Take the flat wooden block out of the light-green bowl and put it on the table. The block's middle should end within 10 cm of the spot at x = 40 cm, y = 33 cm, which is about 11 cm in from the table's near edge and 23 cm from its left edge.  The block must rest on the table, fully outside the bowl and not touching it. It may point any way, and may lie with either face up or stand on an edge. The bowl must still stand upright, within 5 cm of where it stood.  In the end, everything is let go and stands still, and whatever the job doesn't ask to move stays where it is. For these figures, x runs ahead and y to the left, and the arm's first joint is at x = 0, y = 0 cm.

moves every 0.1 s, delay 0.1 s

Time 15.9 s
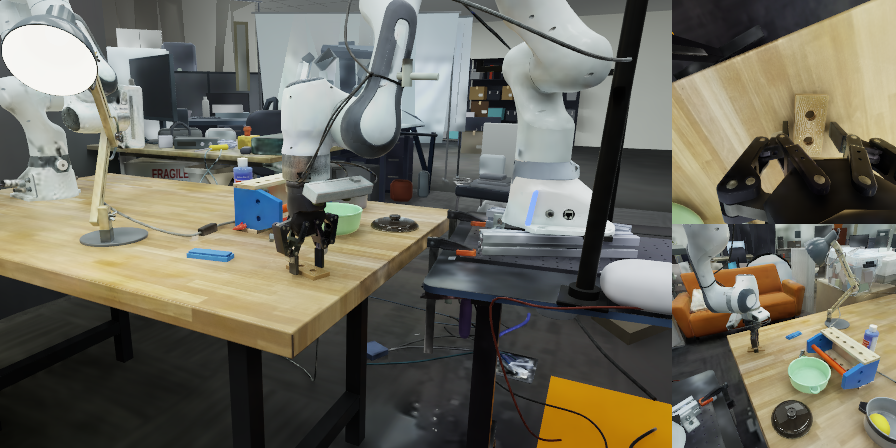C515 R488584476500600500426500433059e555428498

hold
hold
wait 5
R501477500500500500528
R501454500500500500528
R501431501500500500525
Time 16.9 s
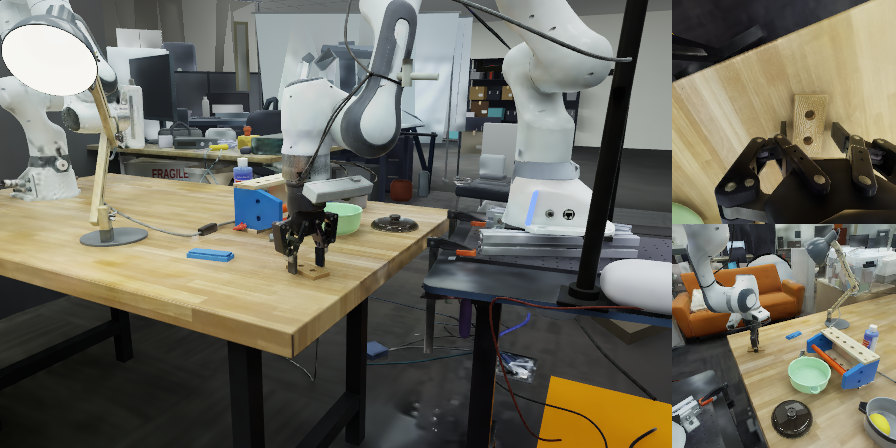C515 R487582475499600499426499433072e558426499

R506414502501500499516
R511430502501500498507
R515454503
R516478503
R515494503500500497500
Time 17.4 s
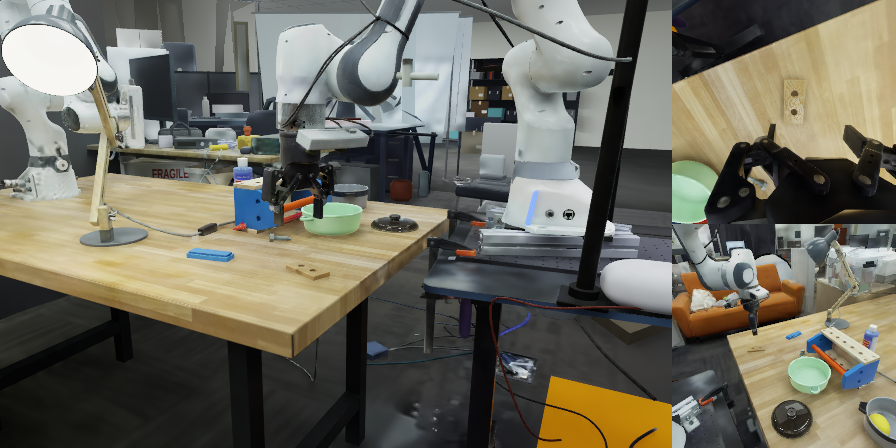C515 R485560475497600500426498433088e568417502

R512499502500500497500
R510498501
R507497500
R504495499
R502495499
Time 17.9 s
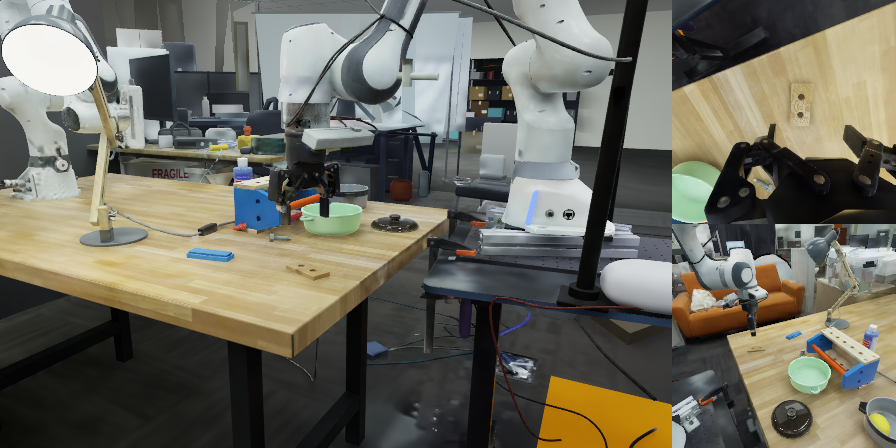C515 R488561476500600501426500433088e570416502

R501496499
R501498500
hold
hold
hold
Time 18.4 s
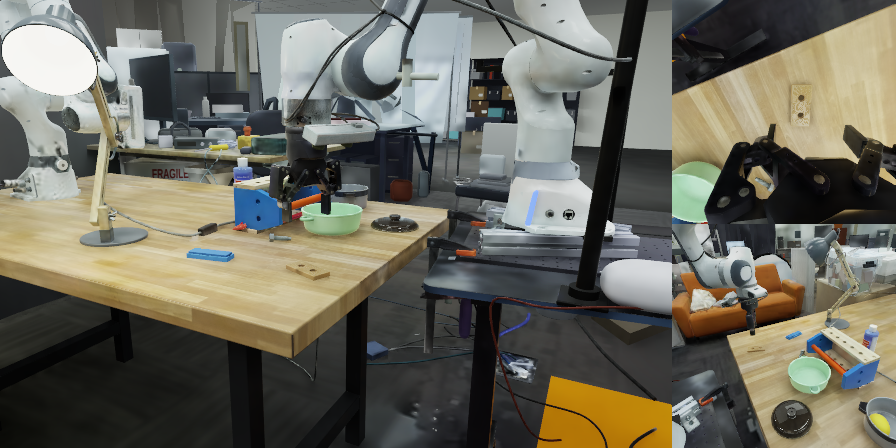C515 R488560476500600500426500433088e571416502

hold
hold
hold
hold
hold
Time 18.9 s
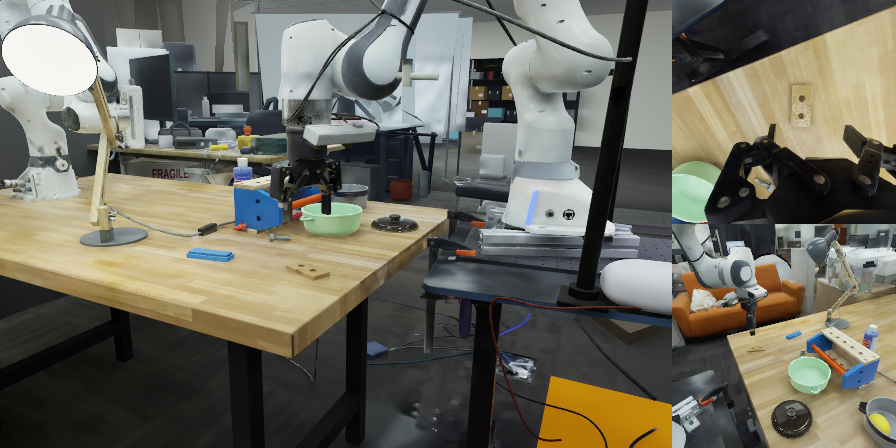C515 R488560476500600500426500433088e571416502

hold
hold
hold
hold
hold
